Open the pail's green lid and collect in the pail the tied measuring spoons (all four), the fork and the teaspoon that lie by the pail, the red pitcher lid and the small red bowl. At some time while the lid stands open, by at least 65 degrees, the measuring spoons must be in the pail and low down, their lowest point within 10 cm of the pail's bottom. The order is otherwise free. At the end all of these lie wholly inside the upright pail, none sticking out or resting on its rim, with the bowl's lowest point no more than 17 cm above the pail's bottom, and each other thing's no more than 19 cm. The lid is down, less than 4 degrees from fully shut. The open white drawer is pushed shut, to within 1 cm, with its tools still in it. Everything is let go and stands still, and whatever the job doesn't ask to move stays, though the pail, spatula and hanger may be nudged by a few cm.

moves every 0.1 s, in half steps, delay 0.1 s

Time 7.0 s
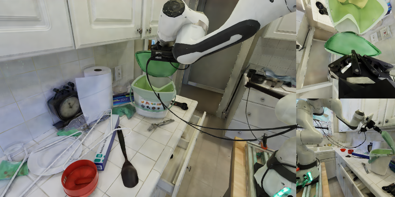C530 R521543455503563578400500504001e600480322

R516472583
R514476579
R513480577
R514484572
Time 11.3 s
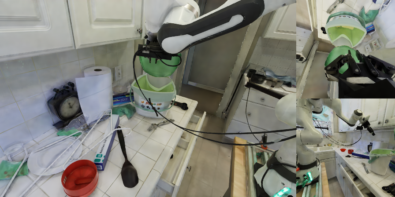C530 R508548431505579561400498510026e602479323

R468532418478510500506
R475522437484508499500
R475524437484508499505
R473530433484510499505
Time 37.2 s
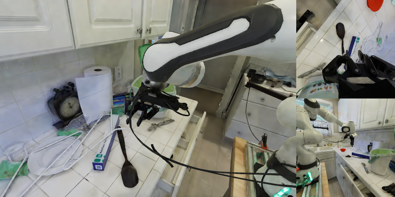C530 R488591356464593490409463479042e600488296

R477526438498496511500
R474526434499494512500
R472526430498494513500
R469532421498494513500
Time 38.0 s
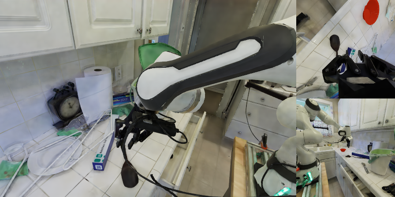C530 R482600335460590484413457475042e600491292

R468522444502496511500
R465526445503496509500
R462528443502496511500
R457532432501496513500
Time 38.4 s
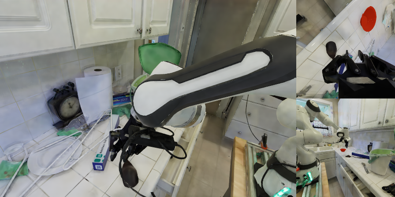C530 R479603324458589481415455472042e599493290

R463526451502498511500e485534465
R463528448503498509500e484540463
R459530443505496511500
R456534429504496512500
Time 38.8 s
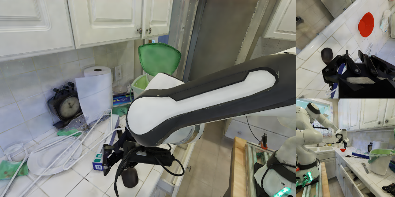C530 R476607314457588479417452470042e598496286

R463528448502498511500
R461530447502498511500
R459530443502496511500
R452532431501496513500
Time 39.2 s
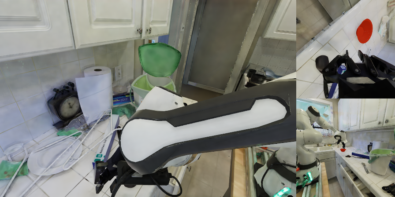C530 R472612304455586477420450468042e597501282

R459524450502498511500
R460526449504498512500
R460524451504498512500
R460522451502498511500
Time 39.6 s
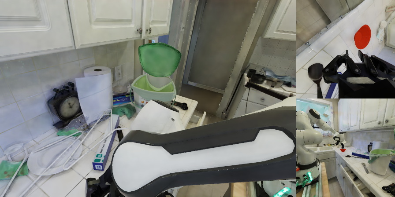C530 R469616295454585476422448466042e595505279

R463520455502498511500
R466516465502500511500e490538476
R469514471500500510500e492534480
R471512478502500508500
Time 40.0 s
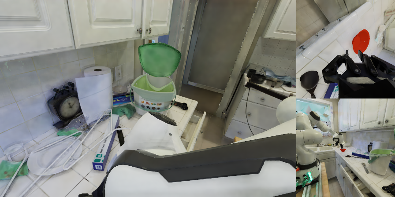C530 R466619289452584475424446464042e594509276

R476510479502500508500
R477508477500500507500
R480506477500500507500
R479504478500500507500
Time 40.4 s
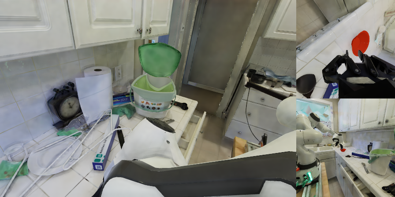C530 R465620286452584475424446463042e594512275

R480504479500502507500
R481502485500502507500
R482502490500504507500
R485500494500504507500
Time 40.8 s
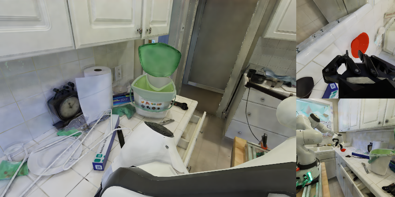C530 R464621284452584474425445462042e593513274

R485498494500504507500
R486498495500504507500
R486496495500504507500
R488498497
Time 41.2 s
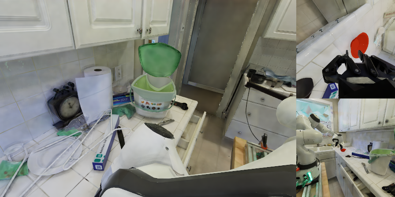C530 R463621284450583474425444464042e593513273

R491500499
R494500501
R496500502
hold
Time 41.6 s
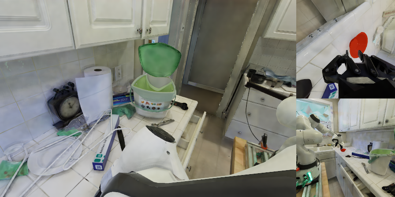C530 R462621283449582475426443464042e593514273

hold
hold
hold
hold
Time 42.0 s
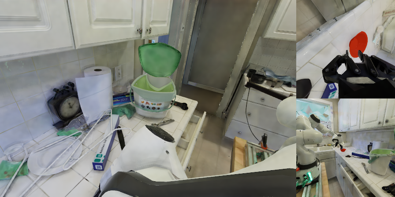C530 R462621284449582475426443464042e593515273

hold
R492514494
R481530492
R471546490
R462556491
R460558492
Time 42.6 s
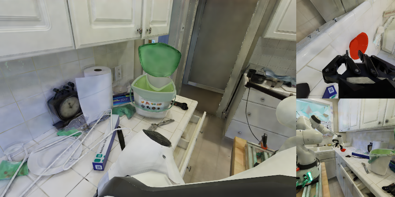C530 R460626282449582474426443464042e590518273

R461556490
R462550489
R465544488
R472528491
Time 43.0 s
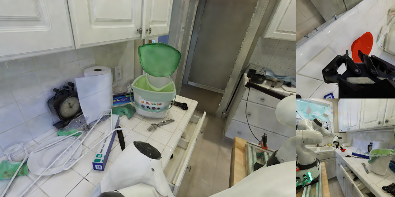C530 R456633281449582474426443463042e586524273

R480514494
R486504495500504500460
R489498498498504499460
R494496498498504499461
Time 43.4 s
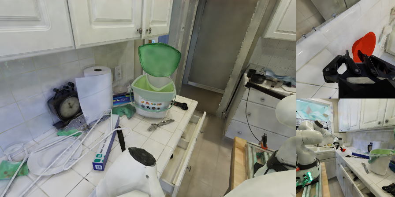C530 R454636280449582474426443463029e584528273

R496498502500502500471
R499498504501500498481
R502500504501500498490
R502502504
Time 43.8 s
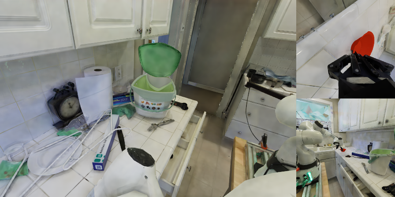C530 R453635279448582474426442465004e584528273

R507506504
R507506504
R507506504
R507506504
R508506503
R508506503
R506506502
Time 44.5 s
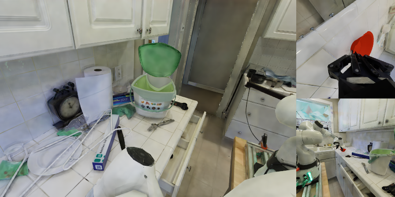C530 R452635280448582475426443465004e584528273

R506506502
R506506502
R506506502
R508482503
R507456504
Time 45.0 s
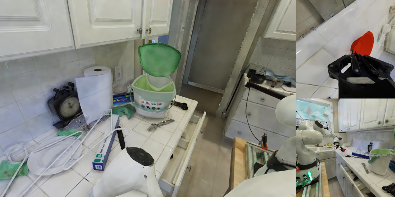C530 R452635280449582475426443464004e584528273

R513422521
R519394532e537428506
R530370552493500503497e545404516
R537358566491498503497
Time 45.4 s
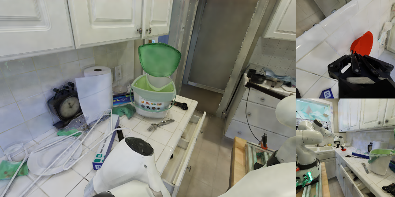C530 R453627287450584479425446462004e587523273

R547356577491498503497
R550360582489496502497
R554366580488494504497
R554370578488494504497
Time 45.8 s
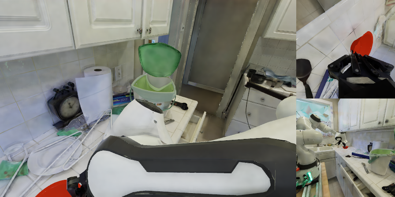C530 R457611301450584481424446463003e591513275

R547388559488494504497
R542406541488492504497
R528436512489492505497
R519460493491492506497e523462523
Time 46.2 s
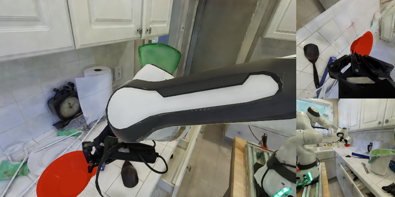C530 R463596315450584479424446465003e596502281

R511476481492492504497
R505484479495494504497
R501484481494494506497
R498482484496494507497
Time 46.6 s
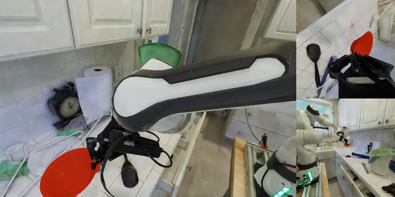C530 R465595314451584478424446464003e597499283

R498482489496496507497
R498484492494498506497
R497488493495498504497
R498494496
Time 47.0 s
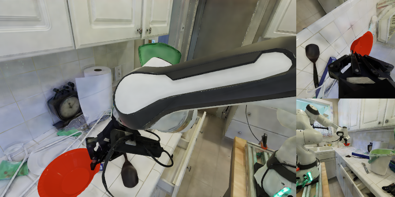C530 R465593313450583476426444463003e598498283

hold
hold
hold
hold
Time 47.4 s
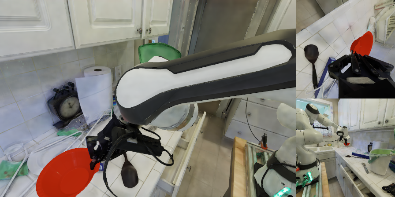C530 R465592312449582474426443464003e598497284

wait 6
R508496527501506498497
R518490551502512494497
R529482578501516491497
R538476591502520489497
R545474591501520488497
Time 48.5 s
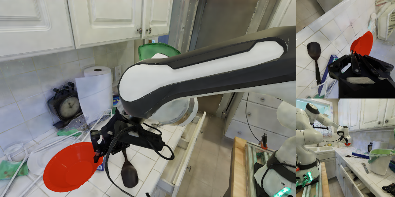C530 R466591320449583477424444467003e598497285

R538480562500514490497
R541480557498514489497
R543480561499516487497
R547476573498518484497
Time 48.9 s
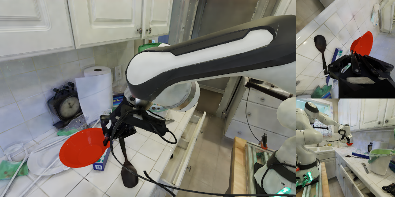C530 R470588332450584482420447472003e599495286

R541480557498514489497
R542480560496514488497
R546482565496516488497
R549480574497518486497
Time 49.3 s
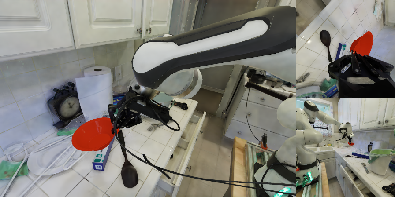C530 R475585343452587486416450479003e600494288

R540484559498516489497
R541484561498516489497
R543484565497516486497
R547482577498518484497
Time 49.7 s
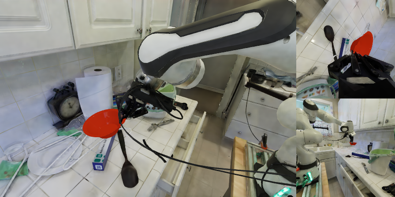C530 R480582353454588490413453485003e600493289

R538484565499516487497
R538484569499516487497
R542486574499518487497
R545484584498520484497
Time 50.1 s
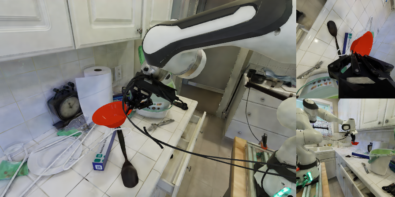C530 R485579363457590493410456492003e599492291

R538486569499516487497
R538486572499516487497
R536482575499518487497
R539478585500520486497
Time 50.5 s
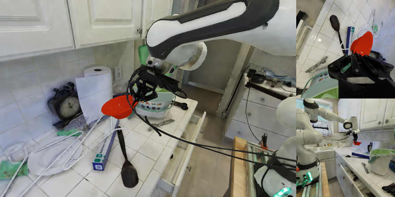C530 R489577373459591496409459498003e598491293

R531480569499516487497
R531480572500518486497
R533478576500518486497
R539476585501520484497
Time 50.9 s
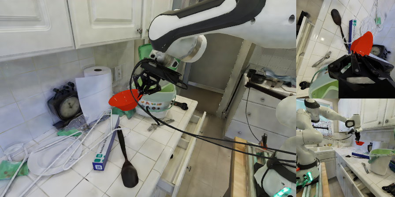C530 R494574385463593498407463506003e595491296

R532480570502516487497
R534480574502518487497
R537480578502518487497
R543478587501520484497
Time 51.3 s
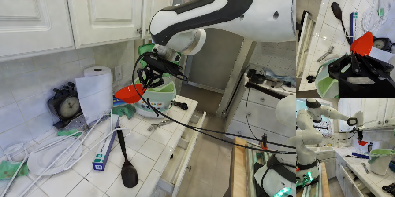C530 R498572395466594501407466512003e592491300

R536480572502516487497
R536480575502516487497
R537482578502516487497
R541482586500518486497
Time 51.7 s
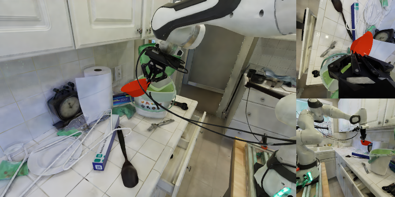C530 R503569406469595503407469518003e589491305

R534486571500514486497
R533488576499514487497
R534490578501514488497
R537488588501514488497
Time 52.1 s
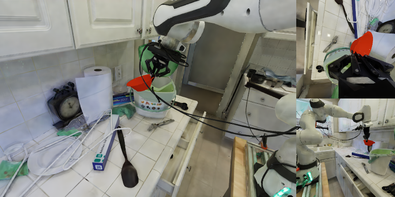C530 R507567416472596505407472523003e586492309

R531490572501512488497e487496551
R532490575498512489497
R532490577498510489497
R535488584497510491497
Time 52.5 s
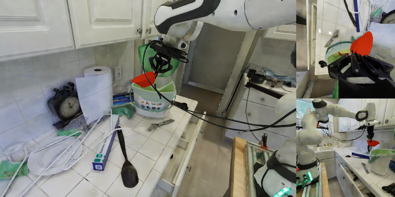C530 R513567428476597507407475528003e583492316

R529488568497508493497
R529492571496508495497
R530498573496506495497
R535502584496506495497
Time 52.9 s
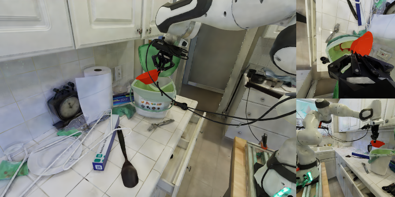C530 R517567439478597508408477532003e580493324

R528500565496502495497
R522522549
R515546535499500494497
R508560527
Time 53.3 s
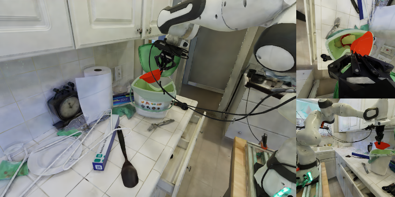C530 R521572447480598506408479534003e578495331

R505574525
R503582524
R503584521
R502588518506502499497
